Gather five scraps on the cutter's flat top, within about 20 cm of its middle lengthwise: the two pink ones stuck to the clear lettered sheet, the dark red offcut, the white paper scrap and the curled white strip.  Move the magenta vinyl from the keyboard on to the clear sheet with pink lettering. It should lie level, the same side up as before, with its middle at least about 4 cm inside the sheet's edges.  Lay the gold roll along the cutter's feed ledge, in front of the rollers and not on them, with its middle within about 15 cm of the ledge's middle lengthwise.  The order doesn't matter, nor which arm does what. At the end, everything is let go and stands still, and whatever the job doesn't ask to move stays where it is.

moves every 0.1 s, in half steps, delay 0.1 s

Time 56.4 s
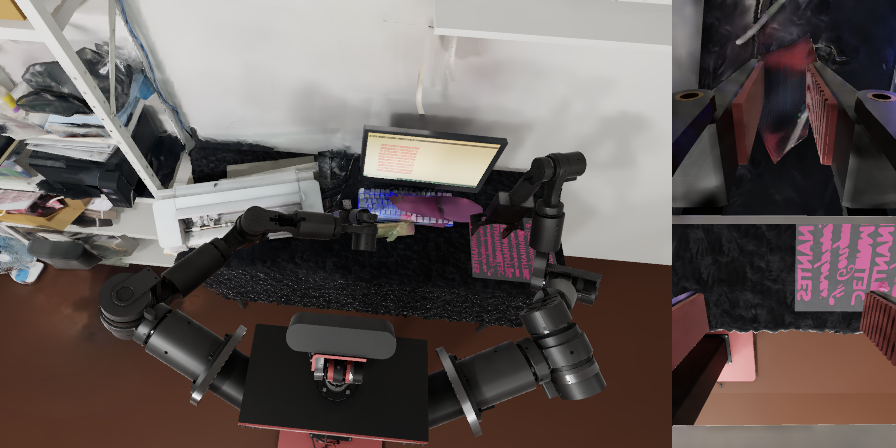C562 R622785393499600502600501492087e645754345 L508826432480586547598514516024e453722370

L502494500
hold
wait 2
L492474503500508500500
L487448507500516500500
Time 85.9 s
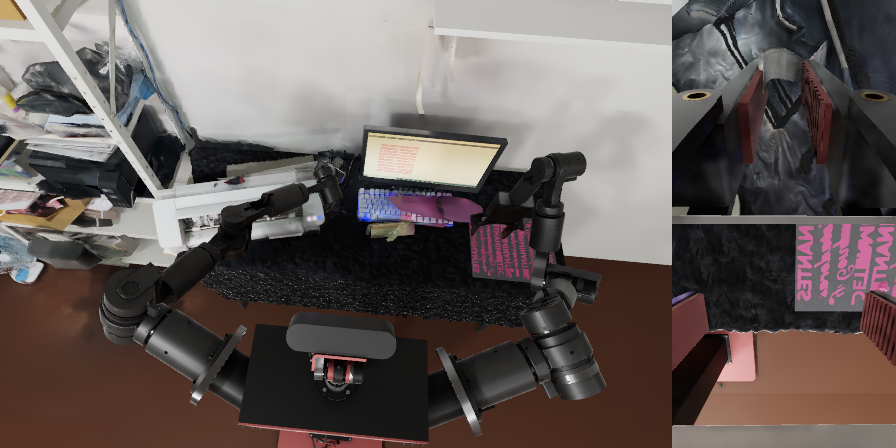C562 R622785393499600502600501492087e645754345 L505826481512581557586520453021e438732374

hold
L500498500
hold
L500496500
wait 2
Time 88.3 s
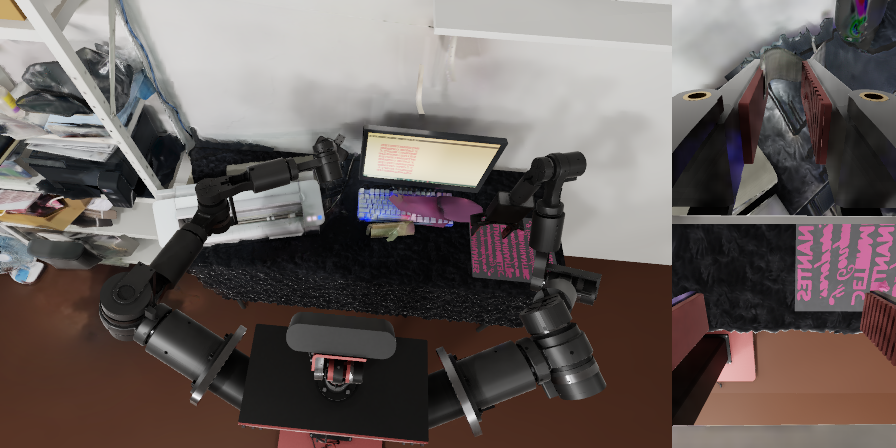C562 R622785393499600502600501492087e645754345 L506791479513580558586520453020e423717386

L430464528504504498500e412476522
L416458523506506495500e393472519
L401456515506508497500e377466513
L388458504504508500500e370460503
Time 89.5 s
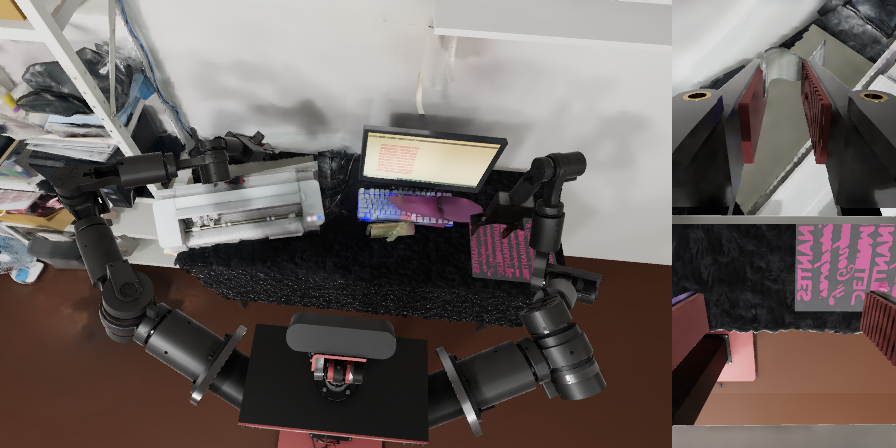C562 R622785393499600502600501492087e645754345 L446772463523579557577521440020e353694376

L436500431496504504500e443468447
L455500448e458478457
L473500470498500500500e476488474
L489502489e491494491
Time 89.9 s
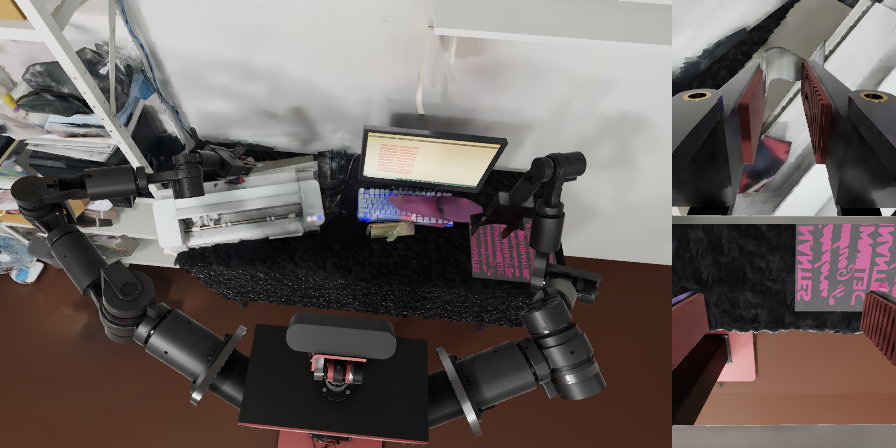C562 R622785393499600502600501492087e645754345 L434772450523580555575521438020e342688366

hold
hold
hold
hold
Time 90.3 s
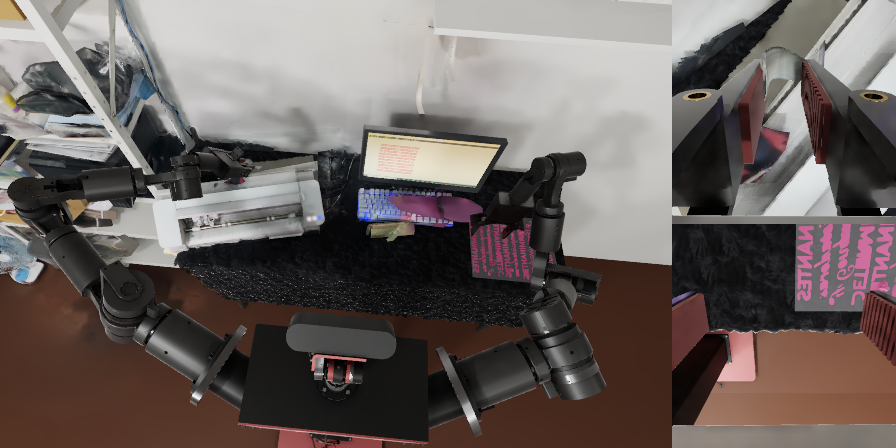C562 R622785393499600502600501492087e645754345 L434773449523581554575521437020e341687365

L500512498
L500522498
L498526500
L500518500
L500516498
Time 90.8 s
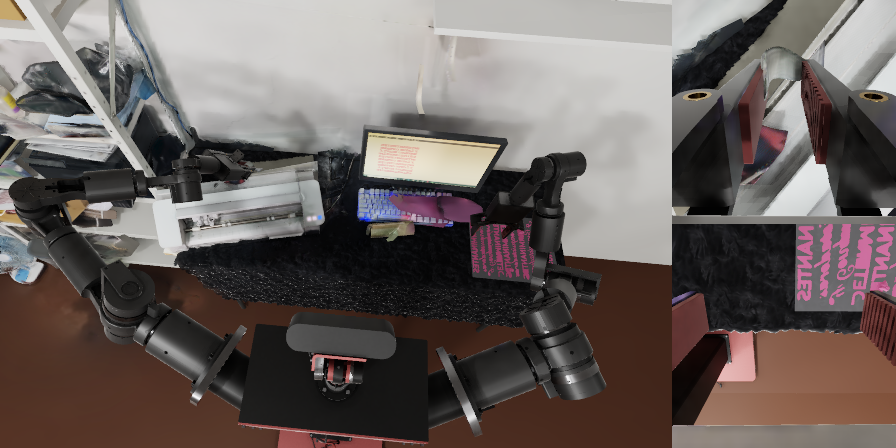C562 R622785393499600502600501492087e645754345 L433776449523581554575521438020e341688365

L500518498
L498520500e500520502
L500516500e500522502
L500518498
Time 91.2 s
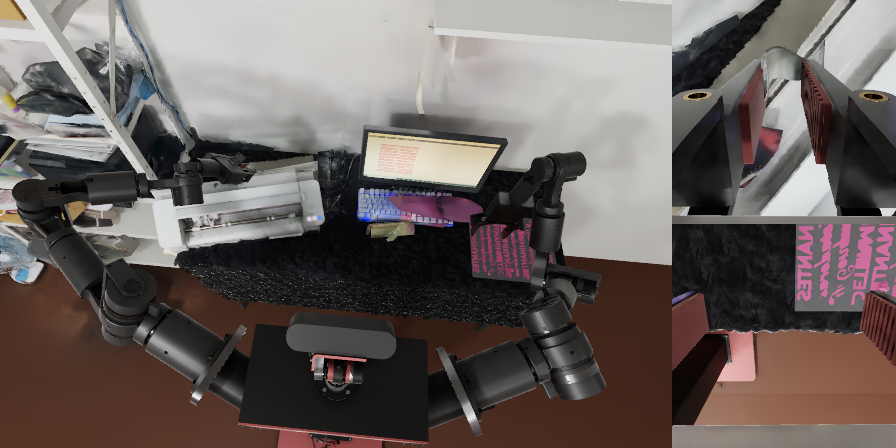C562 R622785393499600502600501492087e645754345 L434780449523581554575521437020e341690365

L500516498
L500512500
L500510500
L500510500
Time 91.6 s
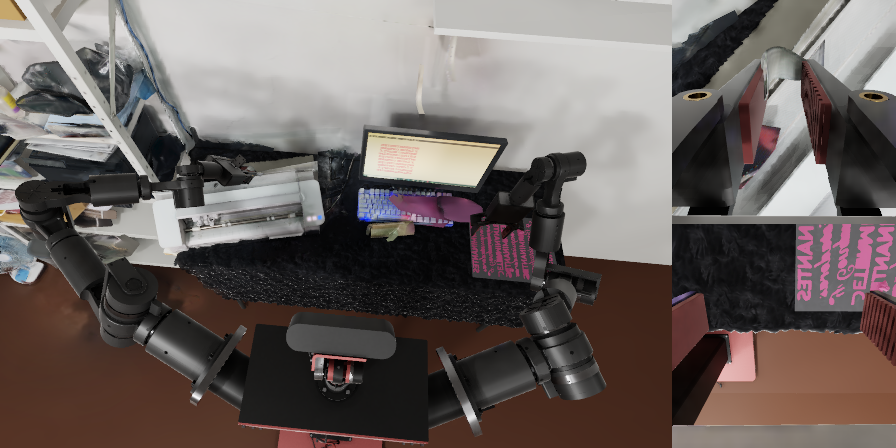C562 R622785393499600502600501492087e645754345 L434782449523581554575521437020e341692365

L500510498
L500508498
L500508500e498518500
L500508500e498520500
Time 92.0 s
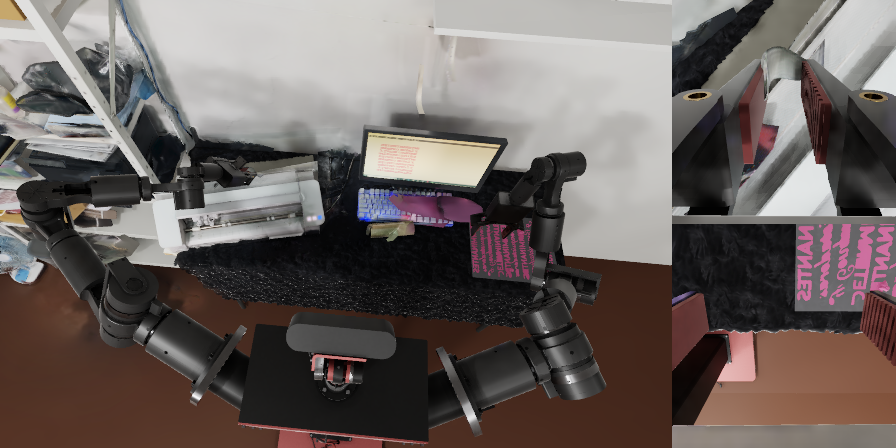C562 R622785393499600502600501492087e645754345 L434784449523581554575521437020e341692366

L500508498
L498506498
L500506500
L500506500
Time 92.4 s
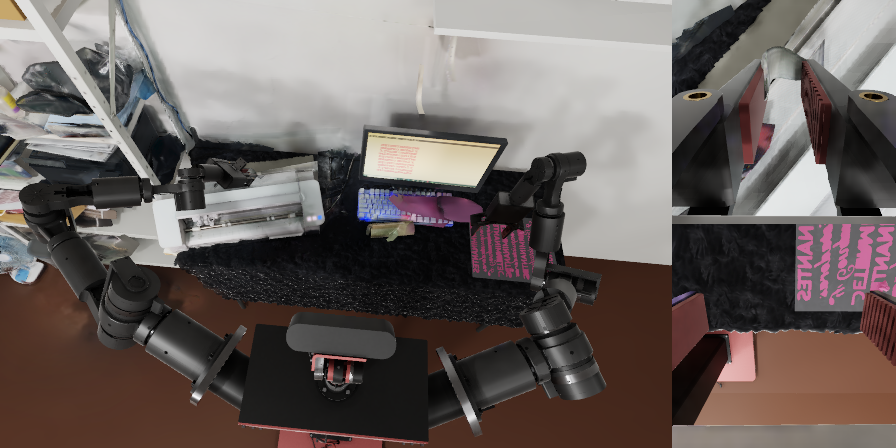C562 R622785393499600502600501492087e645754345 L434785449523581554575521437020e341695366

L500506500
L500506500
L500506500e500518500
L500504500e498518498
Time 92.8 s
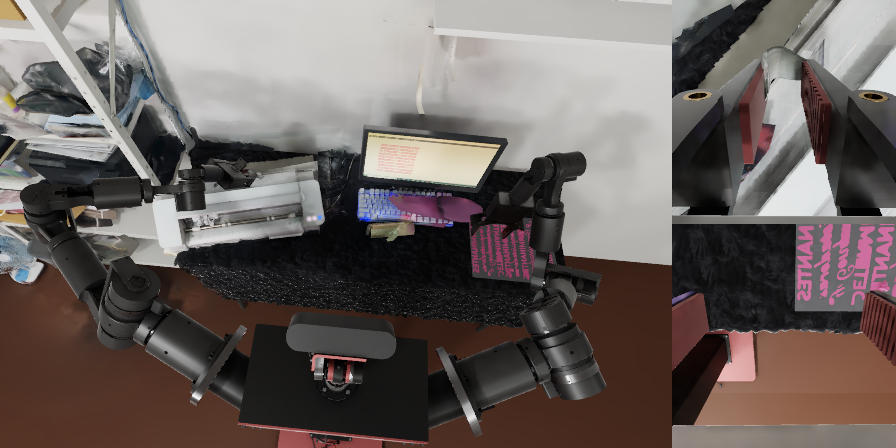C562 R622785393499600502600501492087e645754345 L434786449523581554575521437020e341695366

L500506498
L498506498
L500506500
hold
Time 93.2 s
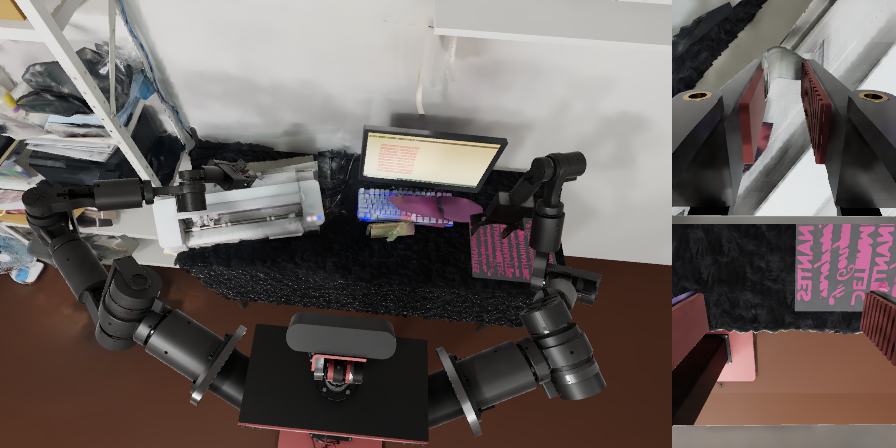C562 R622785393499600502600501492087e645754345 L433787449523581554575521437020e341697365

hold
hold
hold
L500500500498500500521
L500500500498500500521
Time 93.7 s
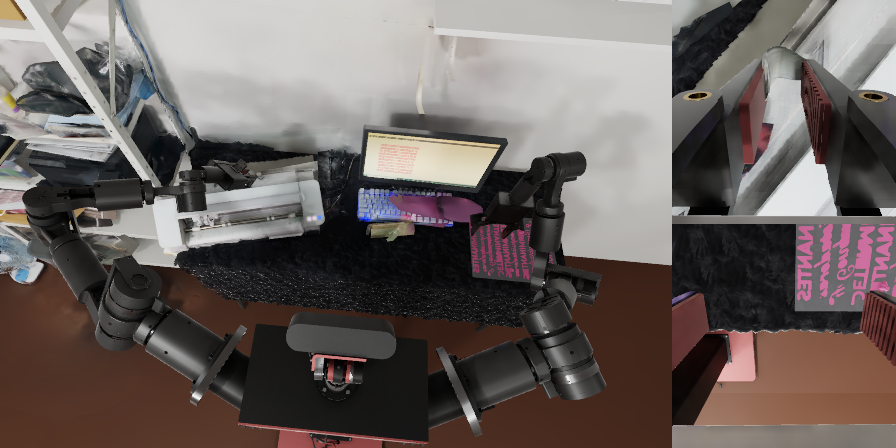C562 R622785393499600502600501492087e645754345 L433788449523581554575521437023e341698365

L500498500500500500515
hold
hold
hold
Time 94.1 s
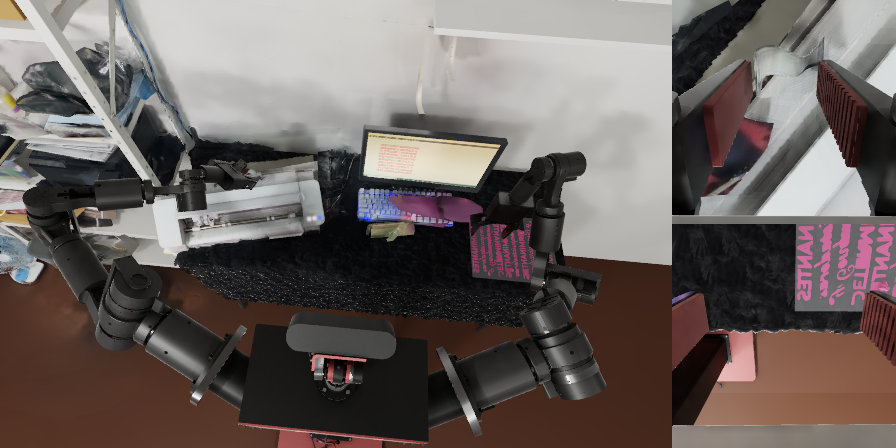C562 R622785393499600502600501492087e645754345 L433788449523581554575521437039e341697365

hold
L495474492
L492450483
L492442483
L493446485
L495470492
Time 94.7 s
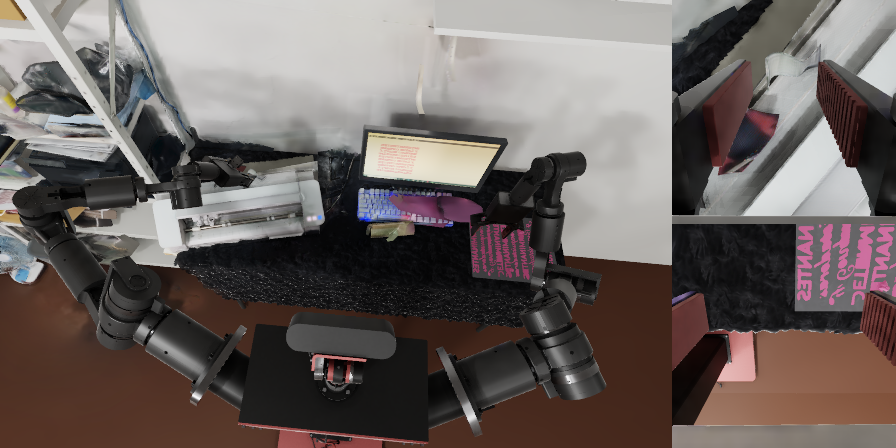C562 R622785393499600502600501492087e645754345 L432779446523581554575520437039e339694363

L498490498
hold
hold
L486502501498494500500e500500500
L450506498488480503500e498500498
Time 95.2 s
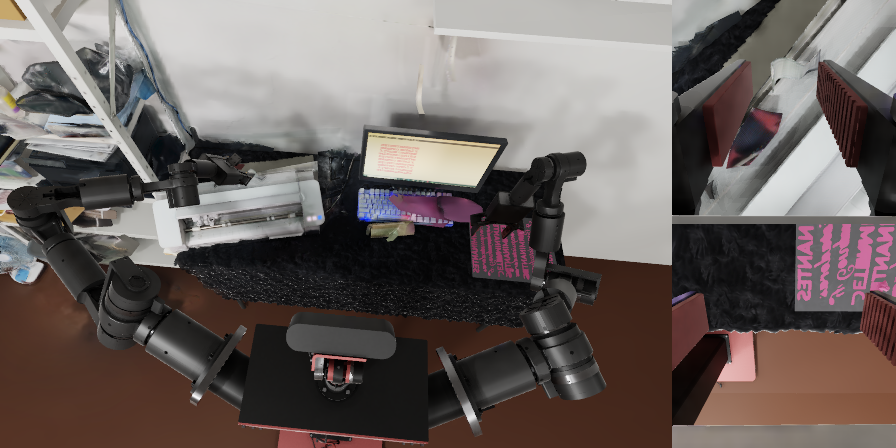C562 R622785393499600502600501492087e645754345 L431776445522581554576520438039e338693362

L409508490476462504500e496498496
L385506468466450503500e493496493
L382502436458446502500e491496491
L396494407452446500500e491496491
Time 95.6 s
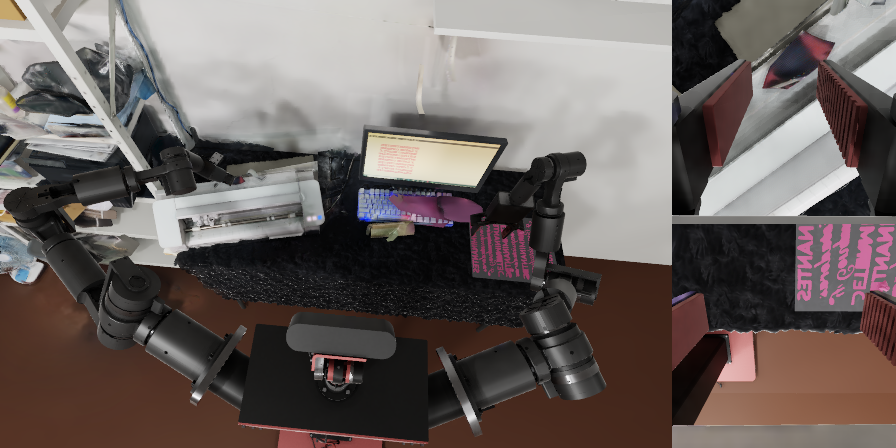C562 R622785393499600502600501492087e645754345 L412778439506591540591512459039e337692361

L420482389450454498500e493498493
L446474388454466498500e493498493
L470470406464476497500e495498494
L487478441478486498500e496500496
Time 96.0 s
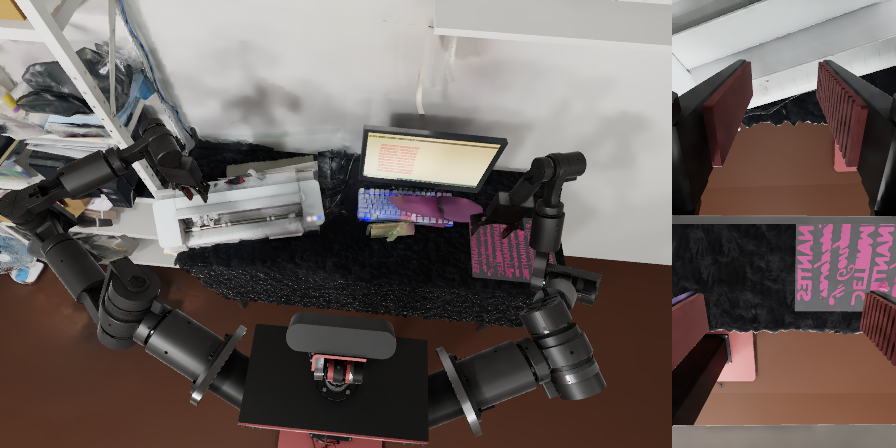C562 R622785393499600502600501492087e645754345 L396775417499600507599502487039e336692360

L496490478492496499500e498500496
L500498496
hold
hold
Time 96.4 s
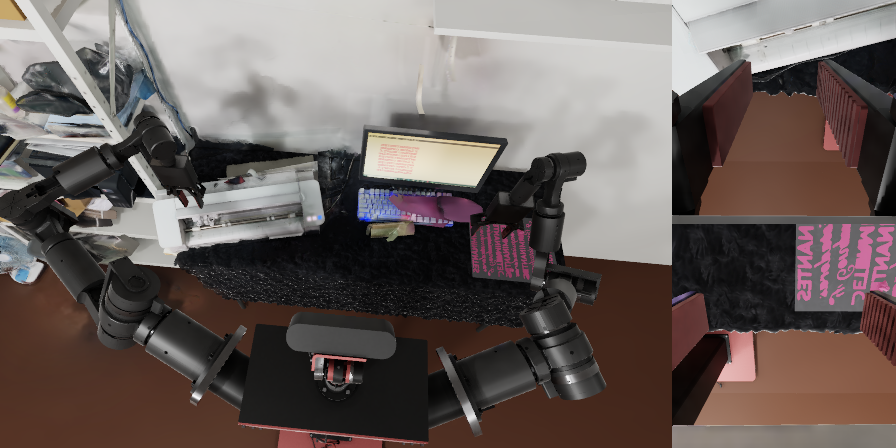C562 R622785393499600502600501492087e645754344 L395773412500600500600500491039e336692360

hold
R506512501500498500500e505506492
R526548502498492502500e519518468
R552590499496488504500e537530437
R580622491496486502500e550536409
R604638477498486500500e557534393
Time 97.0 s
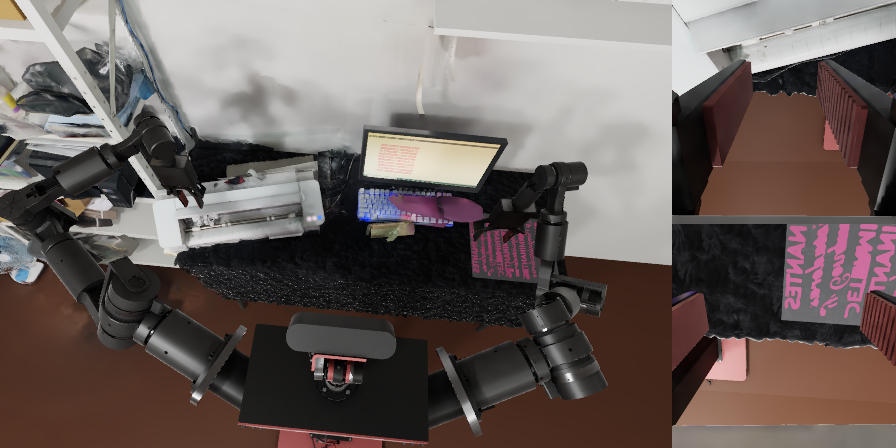C562 R630798394497600501600503500087e650758335 L395773412500600500600500491040e336692360

R621638463498486498500e556526387
R624624453498488496500e551514393
R608596452497492494500e541504412
R571558464e525500446
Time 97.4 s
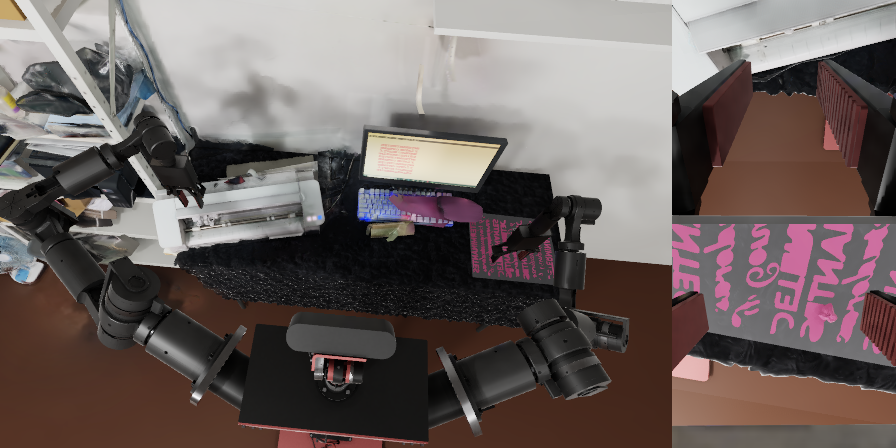C562 R653825387499600500599501512087e660763315 L395773412500600500600500491040e336692360

R529522483e510500477
R506504495
hold
hold
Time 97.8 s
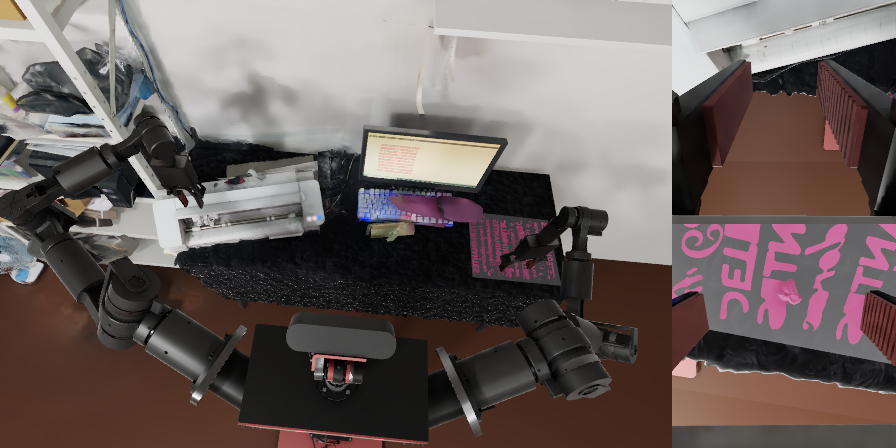C562 R659830384500600499599500512087e663763309 L395773412500600500600500491040e336692360

hold
R500500502502500500495
R500502504502498500495
R500504502500498500493
R500504502500500500493
R500504502500500500493
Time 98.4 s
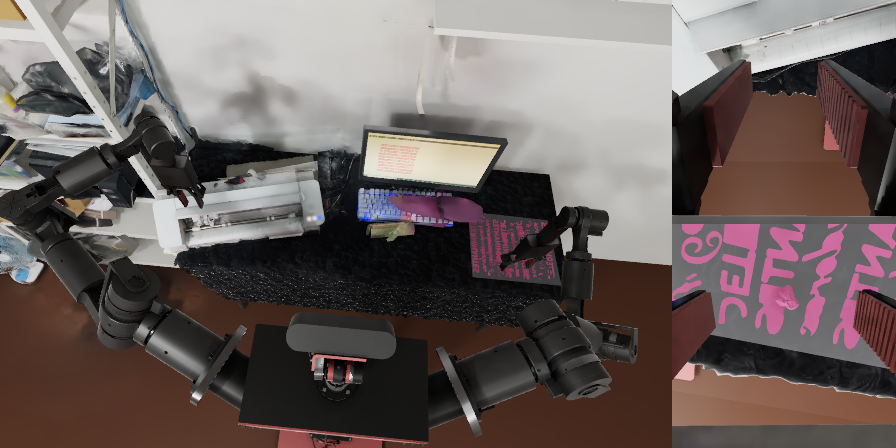C562 R660830385500600500599500513080e663763309 L395773412500600500600500491040e336692360

R500506502500500500493
R502506502500500500493
R502504504500500500493
R500504504500500500493
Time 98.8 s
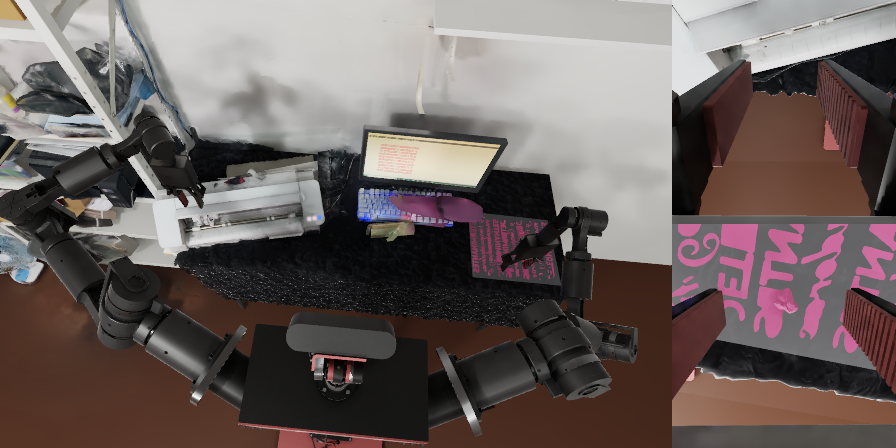C562 R660831385500600500599500513069e663763309 L395773412500600500600500491040e336692360

R500504504500500500493
R500504502500500500493
R500504500500500500493
R500504500500500500493
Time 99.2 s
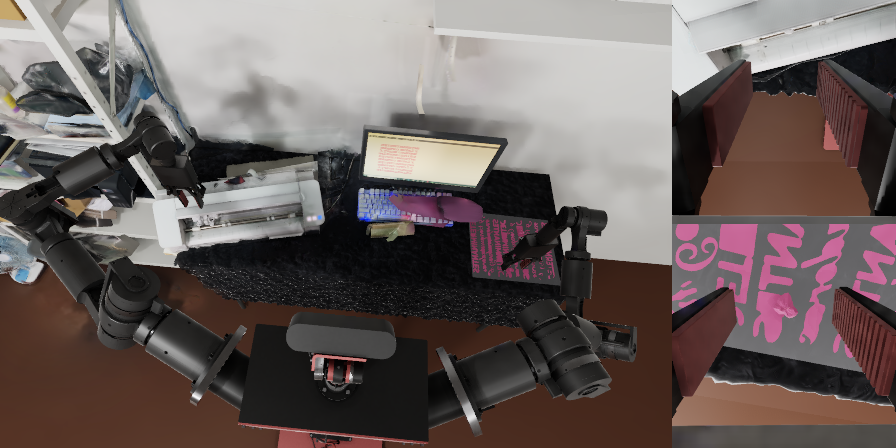C562 R660831386500600500599500513059e663763309 L395773412500600500600500491040e336692360

R500504500502500500493
R500506500502500500493
R500506500500500500493
R500504500500500500493
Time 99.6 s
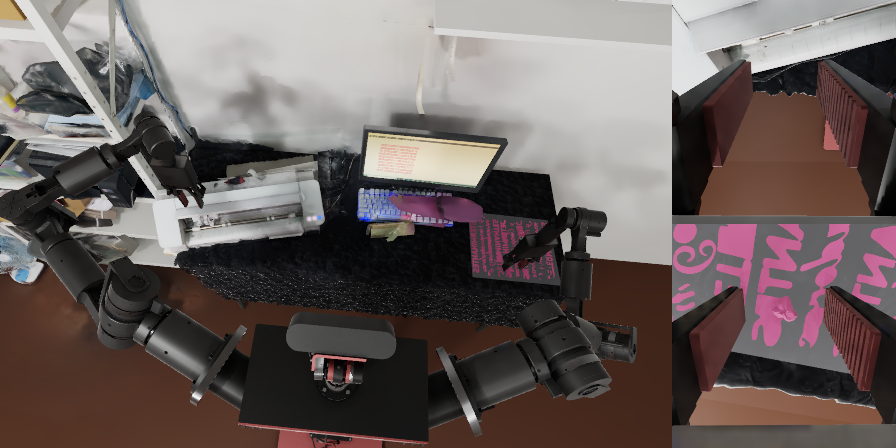C562 R660832386500600501599500513048e662763309 L395773412500600500600500491040e336692360

R500504500500500500493
R500506500500500500493
R500506500500500500494
R500506500
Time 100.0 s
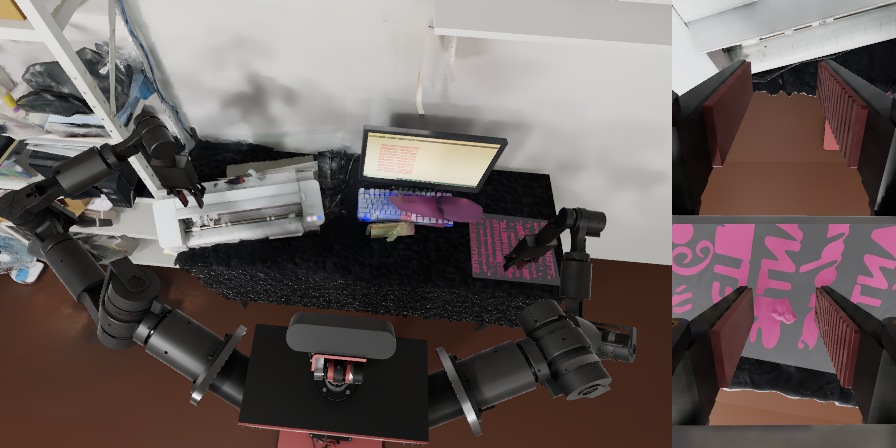C562 R660833386500600501599500513037e662763309 L395773412500600500600500491040e336692360

R500506500
R500506500
R500506498
R500504500
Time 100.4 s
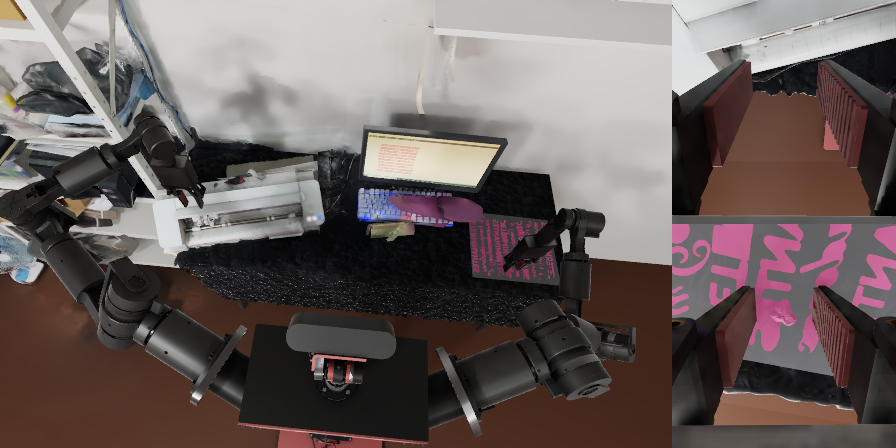C562 R660834386500600501599500513036e662763309 L395773412500600500600500491040e336692360

R500504500
R500506500
R500500500
R500500500
R500500500
R500498500
hold
R500498500
R500496500
R500498500500500500495
R500500500500500500495
R500500500500500500493
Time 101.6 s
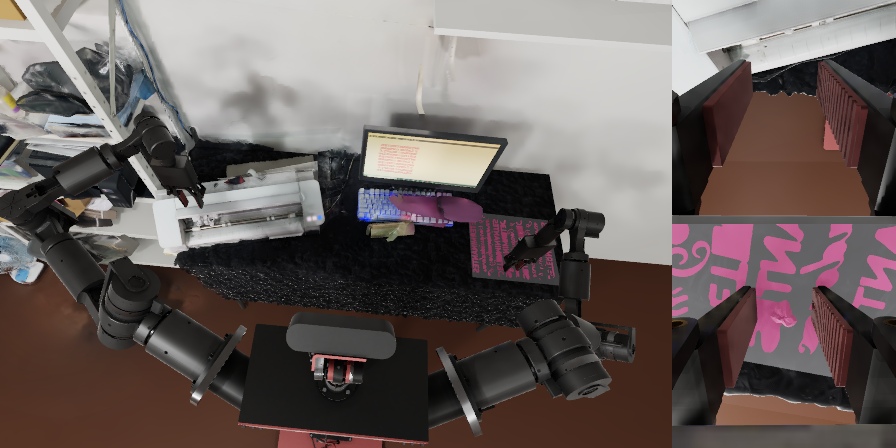C562 R660834386500600501599500513033e662763309 L395773412500600500600500491040e336692360

R500500500500500500493
R500500500500500500495
R500500500500500500493
R500500500500500500493
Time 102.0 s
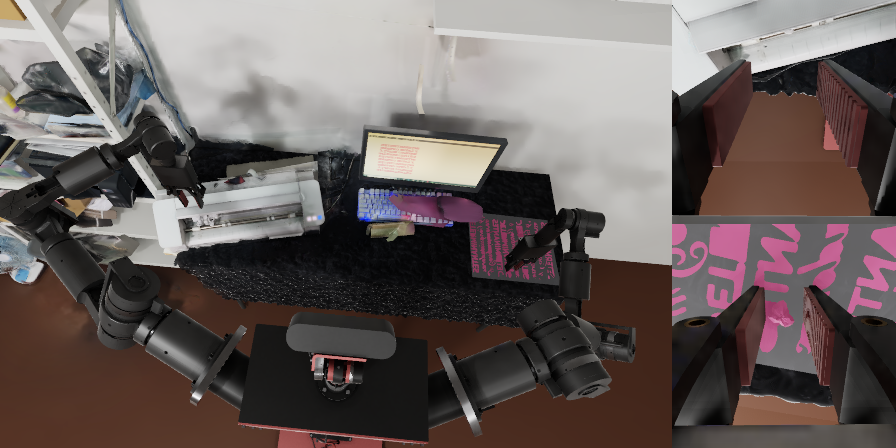C562 R660834386500600501599500513024e662763309 L395773412500600500600500491040e336692360

R500500500500500500493
R500500500500500500493
R500500500500500500493
R500500500500500500494
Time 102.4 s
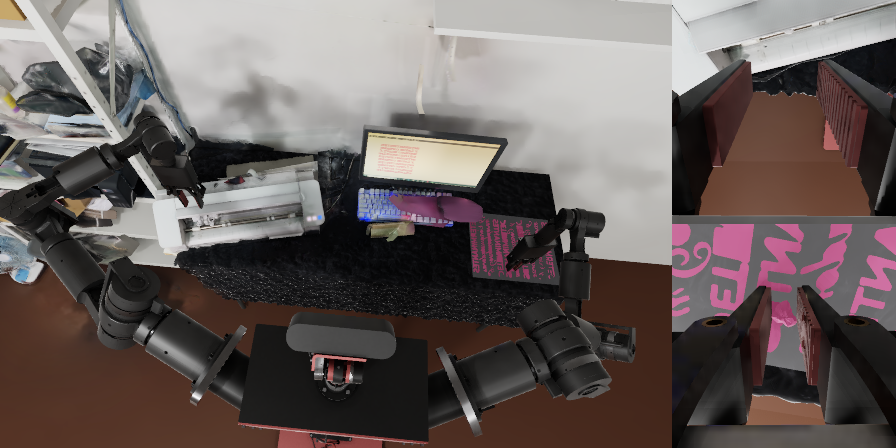C562 R660834386500600501599500513016e662763309 L395773412500600500600500491040e336692360

R500500500500500500495
R500500500500500500495
R500500500500500500506
hold
hold
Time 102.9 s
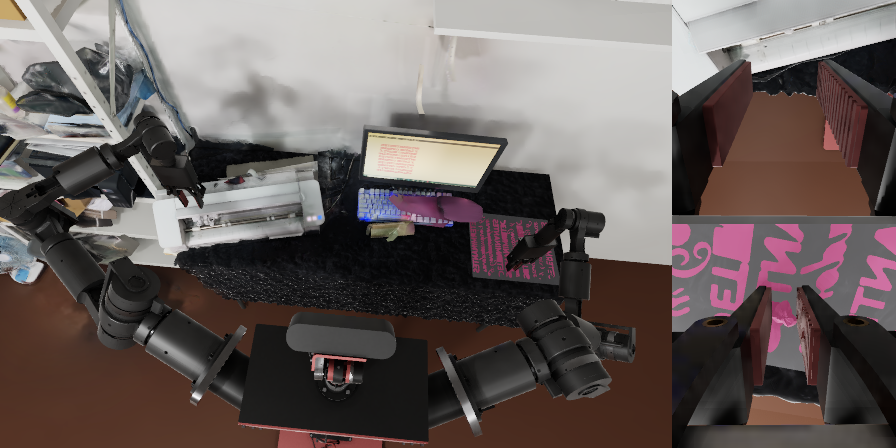C562 R660834386500600501599500513015e662764307 L395773412500600500600500491040e336692360

hold
R500498500516500503500
R500496498530500503500
R501500490530502503500
R501500490528502504500
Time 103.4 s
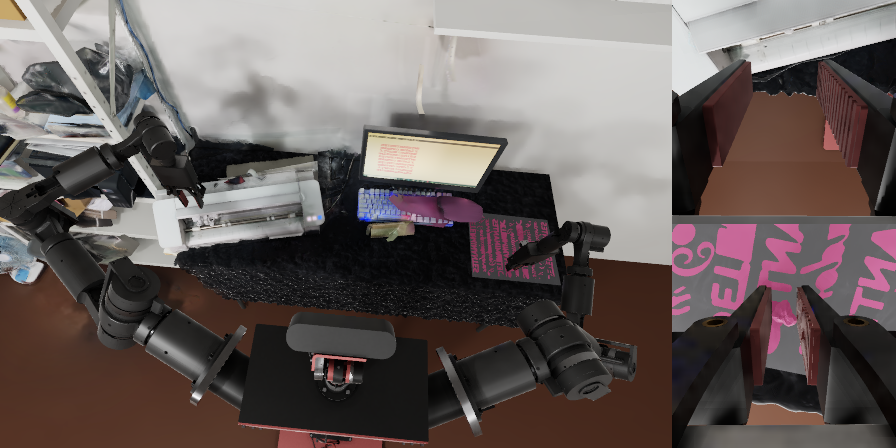C562 R660833386498599514599500513015e661766298 L395773412500600500600500491040e336692360

R501500492520500502500
R501502494508500501500
hold
hold
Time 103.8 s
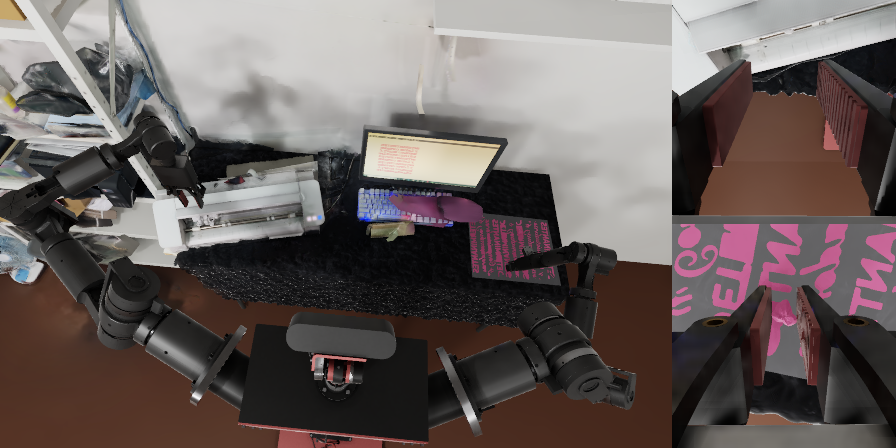C562 R660833386497596526599500513015e658769286 L395773412500600500600500491040e336692360

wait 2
R500490500
R500478500
R500476500
R500476502
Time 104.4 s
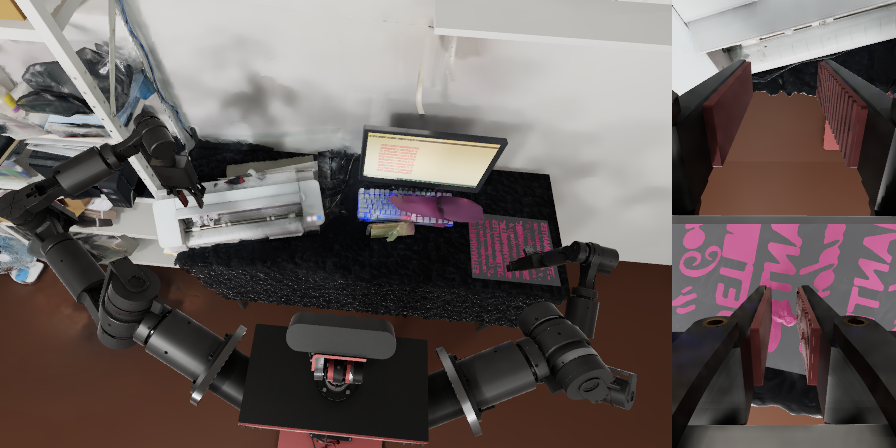C562 R660831385496597526599500513015e658769286 L395773412500600500600500491040e336692360

R500486502
R500496502
hold
hold
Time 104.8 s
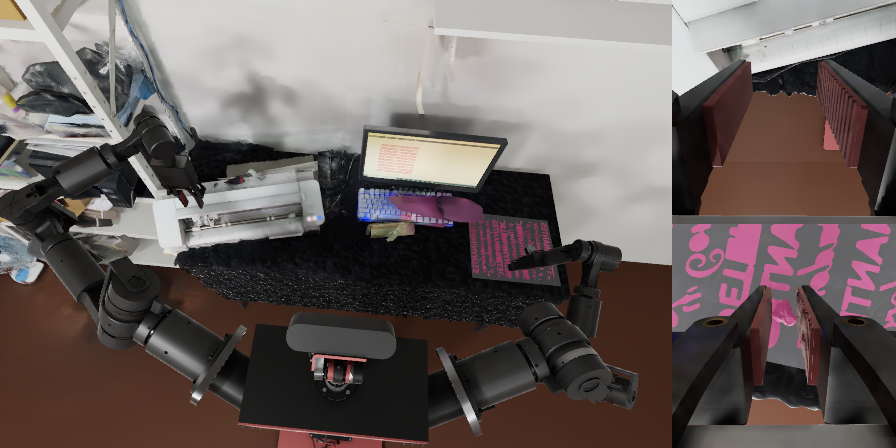C562 R660829385497597526599500513016e659768287 L395773412500600500600500491040e336692360

R487498511500500502500e497502510
R451494538503500510500e485510531
R406486574508500517500e469516557
R361472606512496525500e455520582
R322452626515492529500e443516603
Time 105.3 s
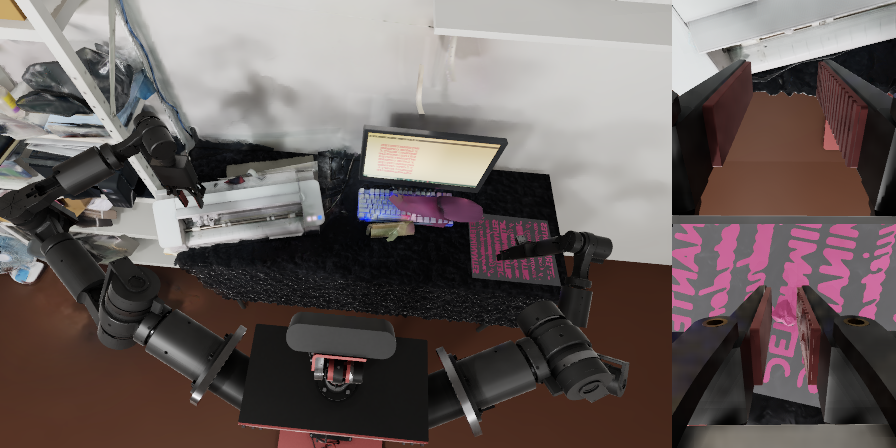C562 R646826396488595530599508513016e655770296 L395773412500600500600500491040e336692360

R297430634515492531500e432508618
R283408631513488531500e425496627
R279390618513484529500e421484627
R286378599514484525500e422472617
